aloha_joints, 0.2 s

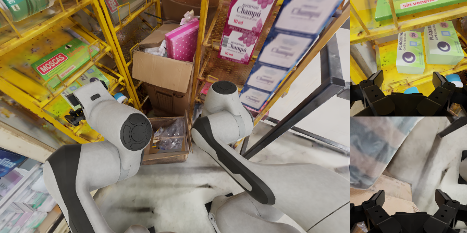R joints 1 -42 1 -154 0 112 45, 325 -222 314, -1 -1 -100, -100 -2 1, 85. L joints 36 -56 -39 -146 4 152 -78, 480 199 552, 75 48 -45, 48 -87 -14, 83. Camera 93 16 952, 50 -18 -84, -34 -94 0
[0.627, -0.983, -0.687, -2.542, 0.074, 2.661, -1.355, 0.98, 0.019, -0.727, 0.011, -2.685, 0.002, 1.952, 0.782, 1.00]

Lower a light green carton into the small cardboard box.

[0.732, -0.927, -0.761, -2.531, 0.092, 2.749, -1.390, 0.94, 0.019, -0.727, 0.011, -2.685, 0.002, 1.952, 0.782, 1.00]
